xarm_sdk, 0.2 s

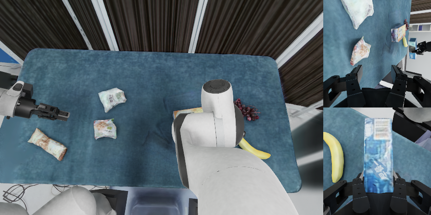R 299 -222 135, -28 -26 -92, -59 81 -5, 43. L 345 399 167, 1 -84 -54, 1 -54 84, 53. Camera 145 -21 868, 37 5 -93, 11 -99 -1
right.set_servo_cartesian([299.0, -222.0, 135.4, -176.9, -22.6, -145.0])
right.set_gripper_position(428)
left.set_servo_cartesian([344.6, 399.3, 167.3, 122.7, -0.1, 1.0])
left.set_gripper_position(533)

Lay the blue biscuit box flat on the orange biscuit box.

right.set_servo_cartesian([366.3, -177.7, 136.5, -179.8, -23.3, -145.2])
right.set_gripper_position(429)
left.set_servo_cartesian([344.0, 397.5, 167.6, 122.8, -0.1, 1.0])
left.set_gripper_position(534)
